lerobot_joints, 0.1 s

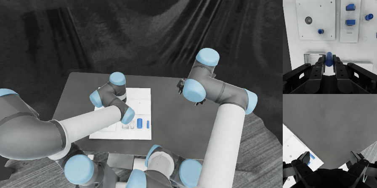R joints -204 -117 116 -90 -89 17, 332 -250 311, 1 1 -100, -66 -75 -1, 85. L joints -220 -92 131 -124 -93 -131, 357 109 94, -11 2 -99, 99 2 -11, 15. Camera -114 -31 1032, 54 2 -84, 4 -100 0
{"right_j1.pos": -204.3, "right_j2.pos": -116.7, "right_j3.pos": 116.2, "right_j4.pos": -89.8, "right_j5.pos": -89.4, "right_j6.pos": 17.2, "right_grip.pos": 100, "left_j1.pos": -219.8, "left_j2.pos": -91.6, "left_j3.pos": 131.1, "left_j4.pos": -123.7, "left_j5.pos": -93.3, "left_j6.pos": -130.5, "left_grip.pos": 18}

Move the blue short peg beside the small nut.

{"right_j1.pos": -204.3, "right_j2.pos": -116.7, "right_j3.pos": 116.2, "right_j4.pos": -89.8, "right_j5.pos": -89.4, "right_j6.pos": 17.2, "right_grip.pos": 100, "left_j1.pos": -213.0, "left_j2.pos": -97.7, "left_j3.pos": 135.5, "left_j4.pos": -114.6, "left_j5.pos": -95.6, "left_j6.pos": -123.2, "left_grip.pos": 0}
